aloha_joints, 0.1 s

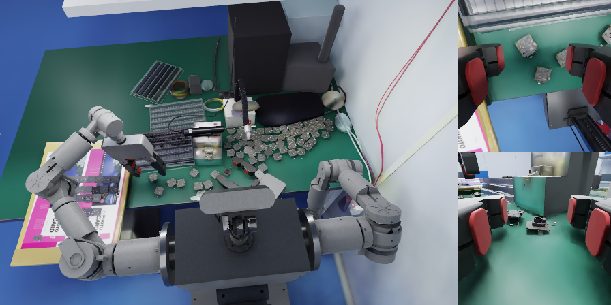R joints -42 87 93 69 -51 -97 -16, 457 1 38, 68 72 -10, 72 -69 -1, 106. L joints -6 54 -2 -80 -99 91 -38, 462 367 93, -1 -14 -99, -16 -98 14, 106. Camera -160 24 1284, 50 -3 -87, -10 -99 -2
[-0.103, 0.938, -0.039, -1.396, -1.735, 1.593, -0.669, 1.00, -0.725, 1.526, 1.628, 1.201, -0.890, -1.689, -0.282, 1.00]

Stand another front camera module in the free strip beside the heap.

[-0.098, 0.938, -0.037, -1.388, -1.737, 1.592, -0.667, 1.00, -0.733, 1.526, 1.630, 1.190, -0.888, -1.686, -0.276, 1.00]
